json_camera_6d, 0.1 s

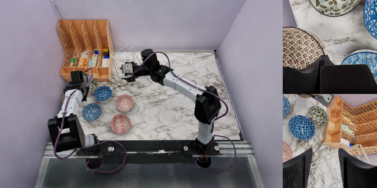R -105 -114 862, -96 8 28, -11 -99 -12, 51. L -372 24 963, -27 3 96, 92 30 25, 3. Camera 961, 0 -49 -87
{"right": {"position": [-0.105, -0.114, 0.862], "rotation": [-0.270, 0.142, -0.952, -0.112, -0.987, -0.116], "gripper": 0.051}, "left": {"position": [-0.372, 0.024, 0.963], "rotation": [0.283, -0.952, 0.115, 0.919, 0.304, 0.251], "gripper": 0.003}}

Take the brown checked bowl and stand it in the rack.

{"right": {"position": [-0.120, -0.115, 0.851], "rotation": [-0.196, 0.237, -0.952, -0.133, -0.968, -0.214], "gripper": 0.050}, "left": {"position": [-0.359, 0.019, 0.934], "rotation": [0.493, -0.864, 0.102, 0.796, 0.496, 0.347], "gripper": 0.000}}
